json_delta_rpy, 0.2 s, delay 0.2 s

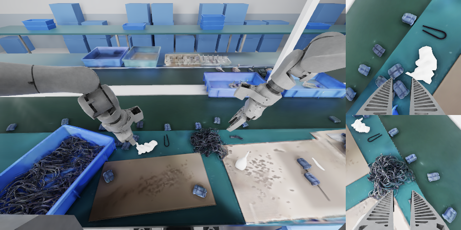R 359 -262 112, 15 31 -94, 90 -44 0, 44. L 322 222 54, 35 1 -94, -74 -62 -28, 44. Base. Camera -108 23 596, 75 -1 -67, -1 -100 0

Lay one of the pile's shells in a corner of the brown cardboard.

{"right": {"grip": 0.38}, "left": {"position": {"x": -22.6, "y": 5.5, "z": 1.1}, "rotation": {"roll": 3.4, "pitch": 1.3, "yaw": -7.0}, "grip": 0.38}}
